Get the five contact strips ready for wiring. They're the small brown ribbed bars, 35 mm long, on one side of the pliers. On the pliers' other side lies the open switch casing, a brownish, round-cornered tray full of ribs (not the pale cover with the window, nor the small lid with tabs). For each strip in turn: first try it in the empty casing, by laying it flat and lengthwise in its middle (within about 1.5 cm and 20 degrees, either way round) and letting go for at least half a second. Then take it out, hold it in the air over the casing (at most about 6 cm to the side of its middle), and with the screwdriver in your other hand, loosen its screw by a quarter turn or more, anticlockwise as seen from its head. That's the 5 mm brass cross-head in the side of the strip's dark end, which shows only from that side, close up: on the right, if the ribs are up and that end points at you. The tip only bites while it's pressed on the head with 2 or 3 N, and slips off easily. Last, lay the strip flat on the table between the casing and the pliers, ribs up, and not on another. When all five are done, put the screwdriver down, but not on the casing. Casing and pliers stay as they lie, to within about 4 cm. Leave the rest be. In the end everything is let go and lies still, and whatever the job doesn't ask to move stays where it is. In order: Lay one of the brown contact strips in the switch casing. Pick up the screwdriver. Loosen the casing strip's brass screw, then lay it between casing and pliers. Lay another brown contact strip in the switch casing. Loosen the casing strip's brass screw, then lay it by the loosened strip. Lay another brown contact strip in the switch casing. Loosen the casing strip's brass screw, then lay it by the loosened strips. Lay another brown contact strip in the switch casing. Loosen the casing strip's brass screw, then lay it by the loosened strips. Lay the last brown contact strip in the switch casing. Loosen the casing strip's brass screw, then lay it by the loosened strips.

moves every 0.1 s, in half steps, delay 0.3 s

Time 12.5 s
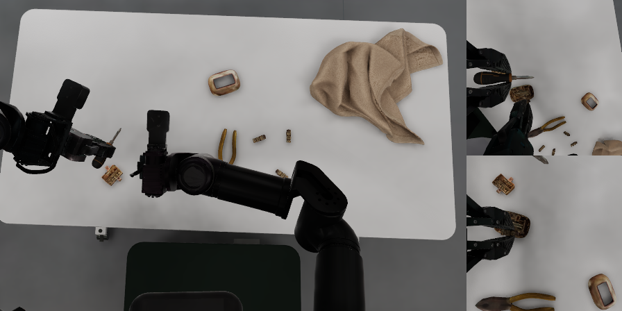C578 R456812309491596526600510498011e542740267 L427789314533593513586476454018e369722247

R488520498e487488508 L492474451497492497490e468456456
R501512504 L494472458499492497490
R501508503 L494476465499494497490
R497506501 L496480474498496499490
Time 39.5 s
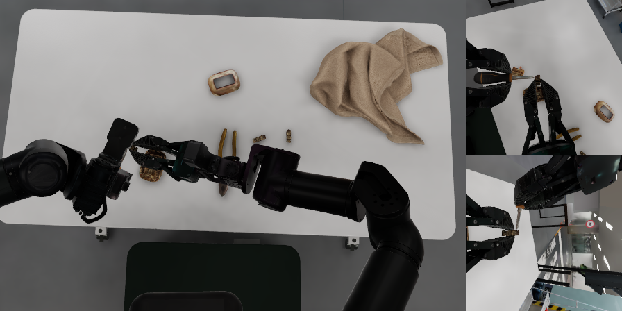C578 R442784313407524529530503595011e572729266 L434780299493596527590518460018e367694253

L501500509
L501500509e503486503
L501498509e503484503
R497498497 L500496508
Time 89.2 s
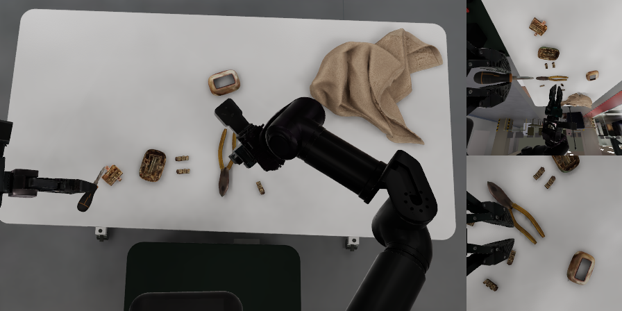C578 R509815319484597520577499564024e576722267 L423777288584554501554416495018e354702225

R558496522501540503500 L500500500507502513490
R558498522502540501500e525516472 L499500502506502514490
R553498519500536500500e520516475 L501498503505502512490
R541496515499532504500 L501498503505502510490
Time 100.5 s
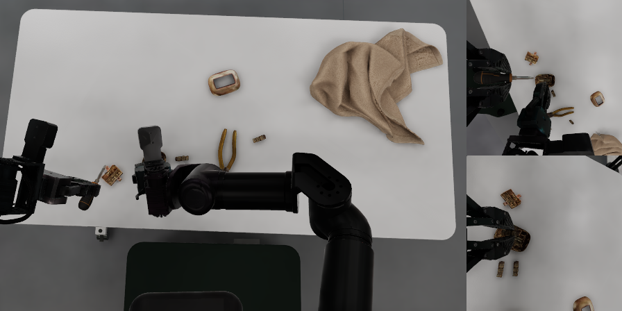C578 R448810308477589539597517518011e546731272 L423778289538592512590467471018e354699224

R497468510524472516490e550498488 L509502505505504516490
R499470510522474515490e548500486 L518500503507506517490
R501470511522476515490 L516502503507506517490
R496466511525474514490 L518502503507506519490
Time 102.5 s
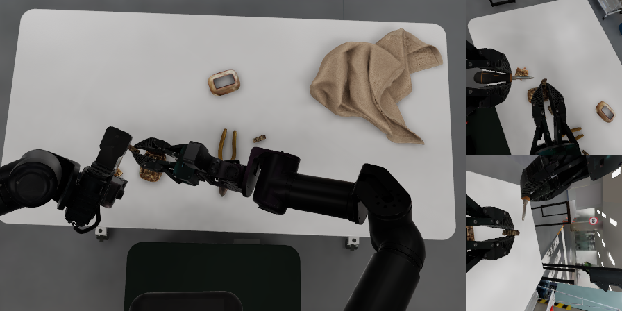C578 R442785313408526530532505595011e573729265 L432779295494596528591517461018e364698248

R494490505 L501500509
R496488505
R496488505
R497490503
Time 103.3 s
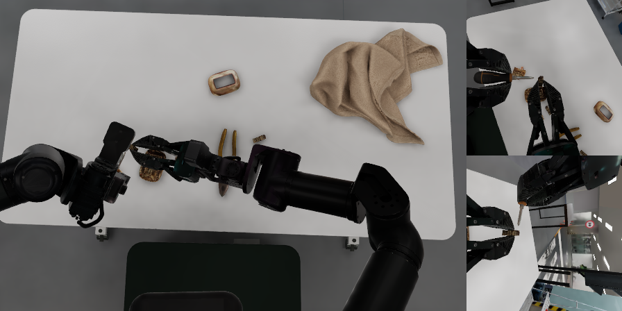C578 R442784313407523528530503595011e573730265 L433780297494596528590517461018e366696250

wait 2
L499496502
L499494502
L500494506
L502494507
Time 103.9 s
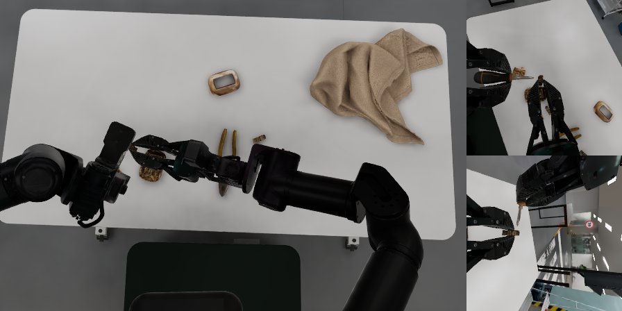C578 R442784314407523528529503596011e572730265 L433779298494596528590517461018e366696251

L501496509
L502498507
L502498507e505484506
L503498505e505482506
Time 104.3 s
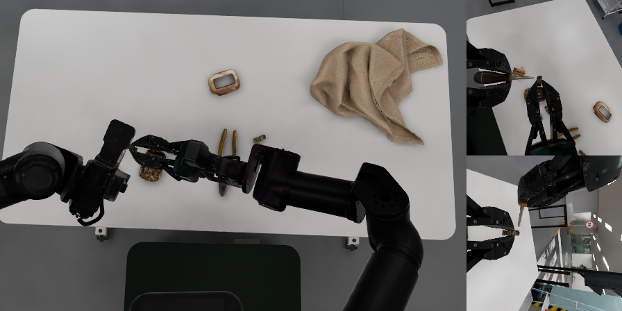C578 R442784314407523528529503596011e572730265 L433779298494596528590517461018e366696251

L500500506
L501502504
L501500503
L501500503
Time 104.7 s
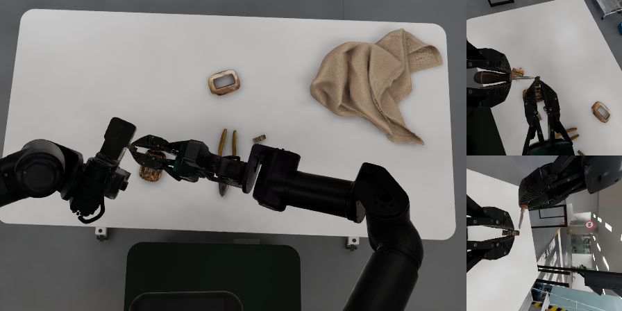C578 R442784314407523528529503596011e572730265 L433778299494596528590517461018e367694252

L503502503
L503502505
L503502505e505486506
L503502505e505484506
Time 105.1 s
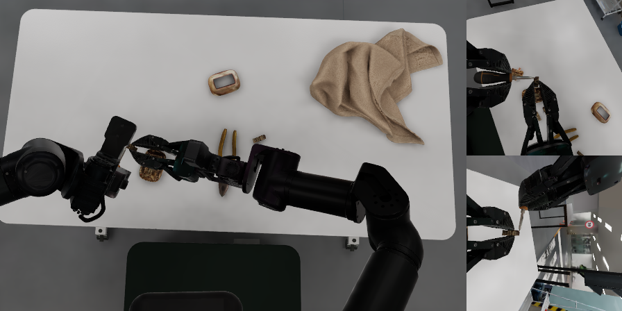C578 R442784314407523528530503595011e572730265 L433778300494596528590518461018e367693252

L502500507
L501500509
L502498507
R499498496 L502498507
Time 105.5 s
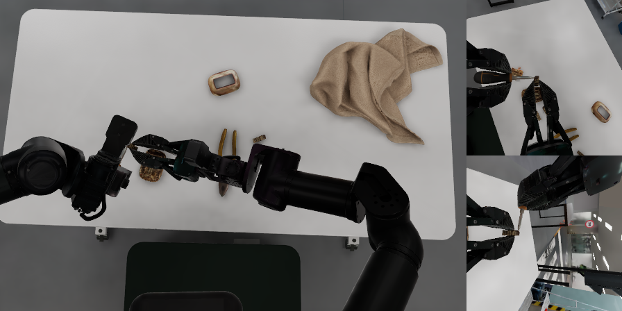C578 R442784314407523528530503595011e572729265 L434779300494596528590517461018e368692253

R499498496 L500498506
R497500495 L500498506
R497500495 L500498506
R497498495 L501498504
R497498495 L501498504
R497500495 L501498504
R497500495 L501498504
R497500495 L500498506
R497500495 L500498506
R499500496 L501498504
R499500496 L501498504
R497500495 L500498506503500499490
R497500497 L500498506502498494490
R497500497 L501500504498496487490
R497498497 L500498506493496481490
R497498497 L500498506491494474490
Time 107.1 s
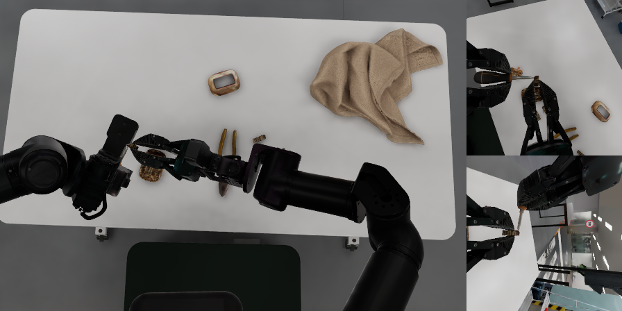C578 R442784314407523529530503595011e573729265 L434779301494596528590517461018e368692253

R497498497 L502498507489492469490
R497498497 L502498507487492467490
R497498497 L500498506488492465490
R495496496 L500496506488492465490
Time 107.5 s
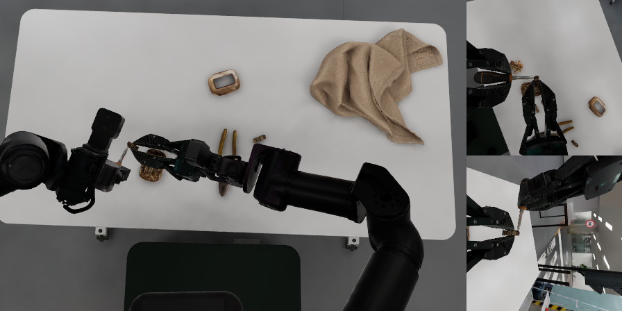C578 R442784314407523529530503595011e573729265 L434779301508597522593500463018e364693248

R495496496 L500496506488492465490
R495496496 L500496506488490465490
R495496496 L500496506488490465490
R495498496 L500496506487492467490
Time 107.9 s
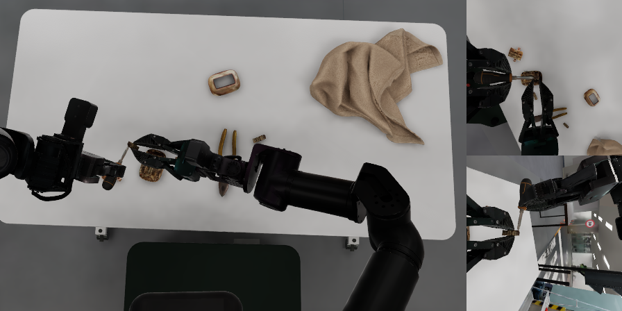C578 R442784314407523529530503595011e573729265 L435780300531594513591474468018e361695242

R495498496 L500496506487492467490
R495498496 L500496506488490465490
R497498497 L500498506488490465490
R497498497 L500498506487492467490
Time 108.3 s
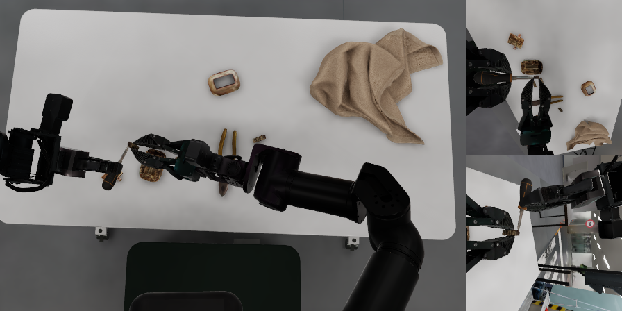C578 R442784314407523529530503595011e573729265 L435779300553584506583450476018e359697238

R497498497 L500498508487492467490
R497500497 L500498508487492467490
R497500497 L500500508487492467490
R497502495 L500500508487492467490
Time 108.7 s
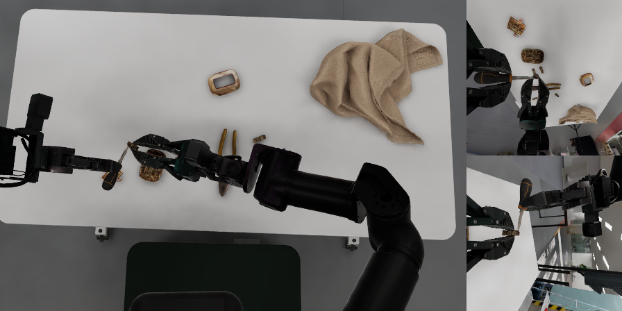C578 R442784314407523529530503595011e573729265 L435779300572569502568429486018e359700238

R497502495 L500500508487490467490
R497502495 L500502508487490467490e514534517
R497502497 L500502508487492467490e517538520
R497502497 L500502508487492467490
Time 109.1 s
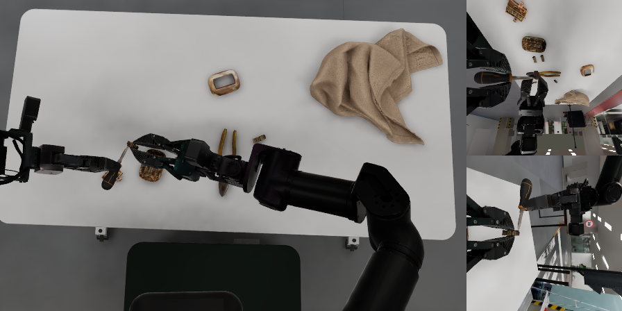C578 R442783314407523529530503595011e573729265 L435779300587549500549413497018e360704241

R497502497 L499502510487492467490
R497502497 L499502510487492467490
R497502495 L500502508487490467490
R497502495 L498502508489490469490
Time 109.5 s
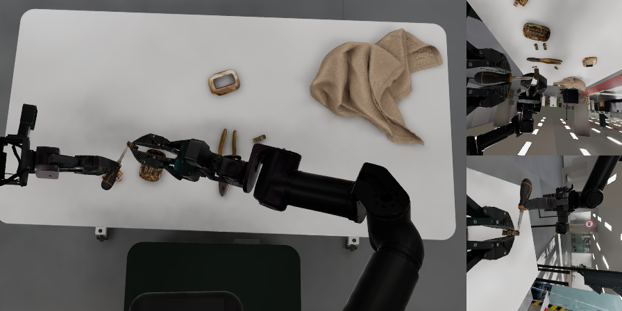C578 R442783314407523529530503595011e573729265 L435778300597526500526404508018e364710244

R497504495 L498504508490492472490
R497504495 L498504508492494479490
R497504495 L498504508495496484490
R496502492 L498502506497496491490
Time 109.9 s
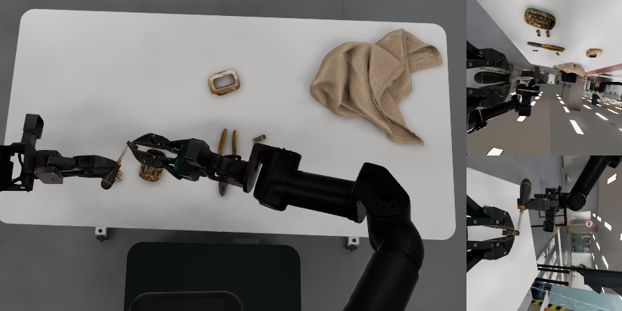C578 R442783315407523529530503595011e573729265 L436778300600503504502402518018e368717249

R498502493 L498502506
R496500492 L498500506
R496500492 L496500505
R496500492 L496500505
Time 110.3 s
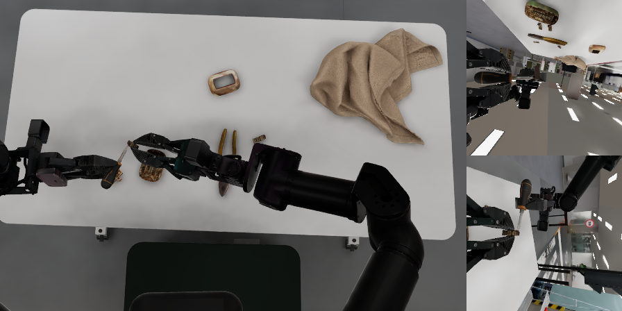C578 R442784315407523529531503595011e573729265 L436778301600493506492403522018e372721252

R496500492 L498500506
R496500492 L498500506
R496500492 L498500506
R496500492 L498500506
R496500492 L499498504
R496500492 L499498504
R496500492 L499498504
R496500492 L498498506
R496500492 L498498506
R496500492 L499498504
R496500492 L496498499
R496500492 L492496491
R497502495 L486494477
R503504499499500497490 L484492465
R522518509498498485490 L484492470500500500490
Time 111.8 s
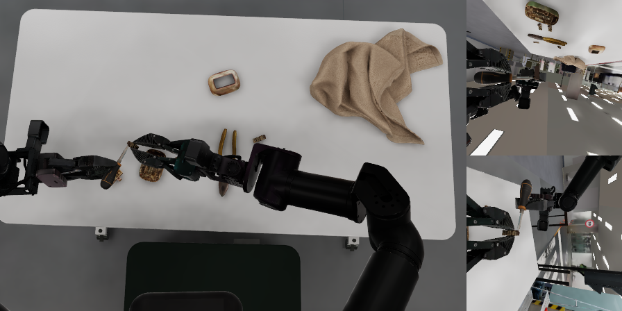C578 R442784314407523529530503595011e573729265 L435778300600493506492403522018e371721251

R538528520500496475490 L486494477501500503490
R552530529499496468490 L488496484503500505490
R557536526499494464490 L487494489503500505490
R561538527499492462490 L490494493503500505490
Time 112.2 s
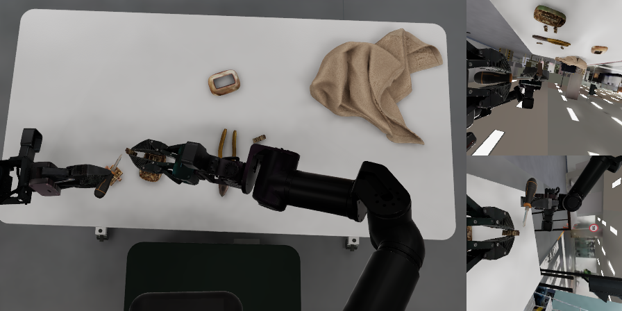C578 R442786311407529524526503597011e573727266 L432777295600494506492403522018e367719246

R560536529499492462490 L490494491503500505490
R558536529499492462490 L488494490501500504490
R554534528499492462490 L490496493503502505490
R554536528499492462490 L490496493502502507490
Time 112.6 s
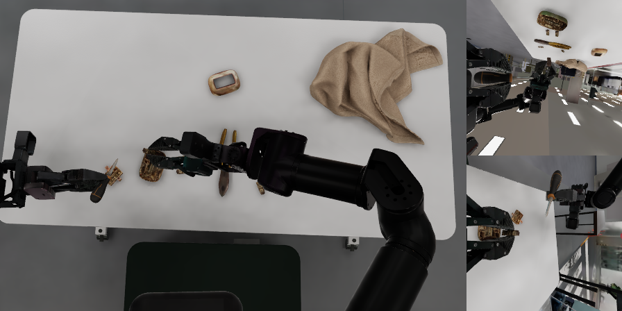C578 R452793313416551516518499598011e574717270 L430777292600498506497402520018e364717243

R554534528499492462490e471472518 L490494493502500507490
R554534528499492462490e465476518 L488494492
R550532528499492462490 L488494490501500504490
R550532528499492462490 L488496490502500507490
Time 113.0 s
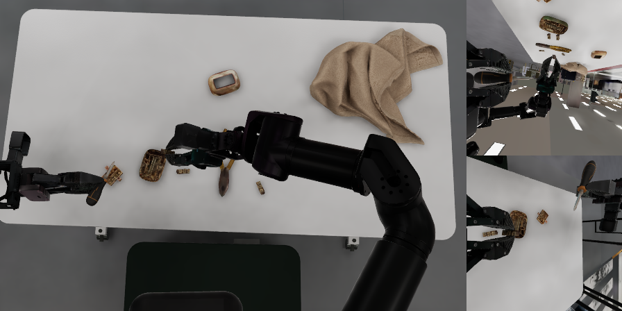C578 R462801314432573508509498600011e570708274 L428777291600503505502402518018e362715240

R550534528501492463490 L488494492503500505490
R548534528501494465490 L490494491503502505490
R541532523501494471490 L492496491
R531522522502496480490 L494494494501500503490
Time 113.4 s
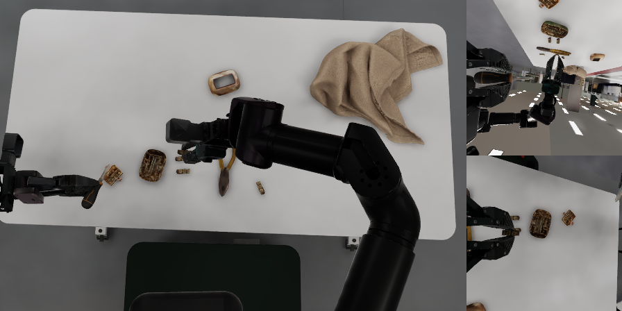C578 R471809316453588501499499600011e561704278 L425777289600507505506402517018e360712238

R524522518502500486490 L494496494
R515520517502502492490e490524499 L493496496501500503490
R514520515500502494490e497528497 L495496496
R509516511 L497496497
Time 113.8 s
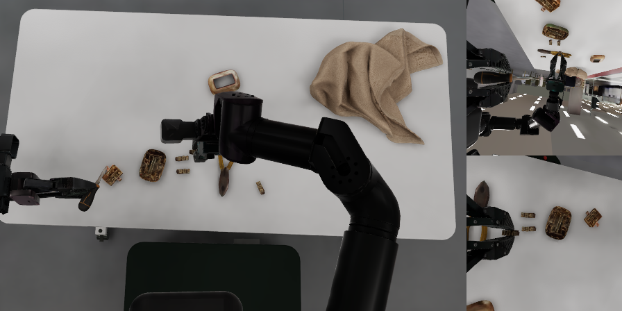C578 R477815318470595498493500600011e552703280 L424777288599510504509402516018e359711236

R510514516501504496490 L497498495499500502490
R508508513 L497498495
R509508511 L497496497
R510512514 L497496497499500502490
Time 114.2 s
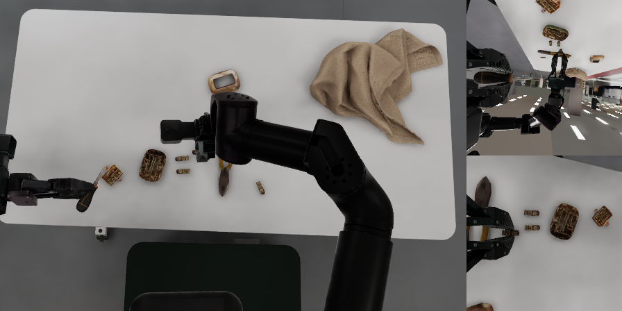C578 R479818318473596497492501600011e550706280 L423776287599511504510402515018e359711235

R508514513e506522495 L495496496
R508508513e508518496 L496496499
R508504509 L501496498
R512504508 L501496498
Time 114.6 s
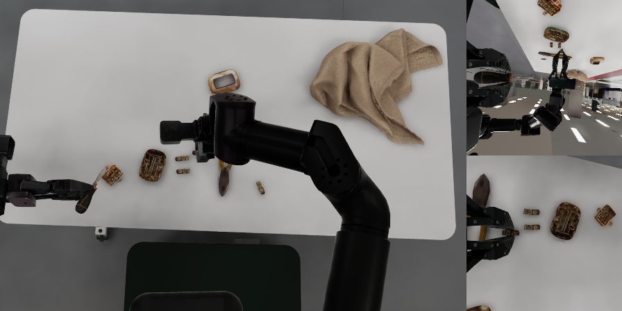C578 R479821318474597497492501600011e549707280 L423777287599513504512402515018e358710234

R512504508
R512504508
R512504510
R512504508
R510504507
R510504507
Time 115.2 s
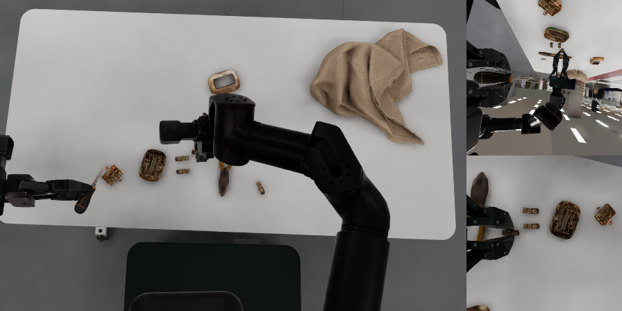C578 R478821319474596497492501600011e549709279 L422776287599513504513402515018e358710234

R510504507
R510504507
R510504507
R510504507
R510504507
R510504507
R510504507
R510504507503502499514 L500500500501500503490
R510504507503502499510
R511502506501502498508 L499500502504502508490
R505500504 L501502503505502510490
R505488504 L501498504507502511490
R503478503 L499500502505502512490
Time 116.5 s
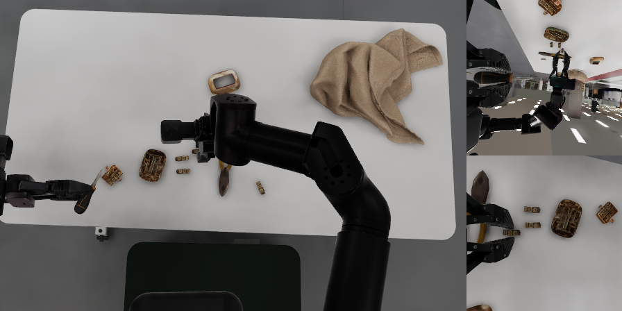C578 R479821319474597498493500600018e550710279 L422776286599514504513402515018e358709233

R503464499501490503500e521488498 L501498503505502512490
R504458493501482503500e528482498 L501498503507502513490
R512470487499472502500 L501498503507502513490
R517484486499464502500 L499498502505502512490
